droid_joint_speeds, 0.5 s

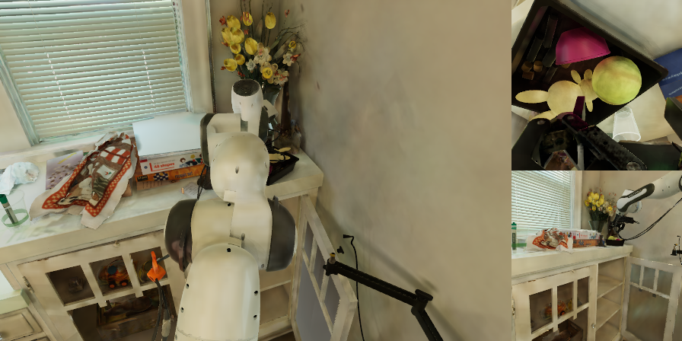R joints -43 44 7 -59 -8 135 11, 696 -550 110, 39 -32 -86, 69 72 5, 79. Camera -123 -2 718, 67 -46 -58, -57 -82 0

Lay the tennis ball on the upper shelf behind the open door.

[0.02, 0.19, -0.01, 0.17, -0.01, 0.02, 0.04, 0.10]
